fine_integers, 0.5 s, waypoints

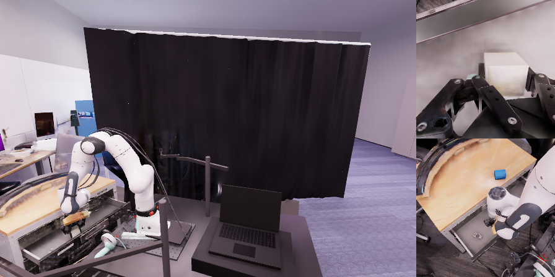R 450 148 -172, -2 -2 -100, 39 92 -3, 46. Camera -738 932 755, 31 -92 -24, -95 -32 0
44996,14764,-17162,-6141,-30610,441,4591

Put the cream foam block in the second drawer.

46128,15782,-17762,-5763,-30792,14,6746
